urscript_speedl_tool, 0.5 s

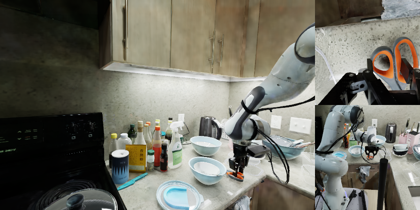R 442 429 693, -1 100 0, -90 -1 -44, 47. Camera 459, 0 10 99, 100 -2 0

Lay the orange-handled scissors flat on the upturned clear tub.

speedl(in_tool([0.006, -0.003, -0.028, 0.00, 0.00, 0.00]), a=5)
rq_move(236)
